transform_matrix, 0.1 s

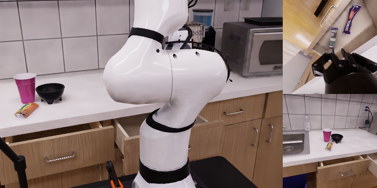R 472 -286 183, 13 -12 -98, 71 71 1, 36. Camera -532 246 666, 88 -32 -35, -34 -94 0
matrix: -0.694 0.708 0.130 0.472 0.699 0.706 -0.116 -0.286 -0.174 0.011 -0.985 0.183; gripper: 0.036

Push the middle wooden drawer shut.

matrix: -0.864 0.442 0.240 0.421 0.418 0.897 -0.146 -0.253 -0.280 -0.026 -0.960 0.178; gripper: 0.000
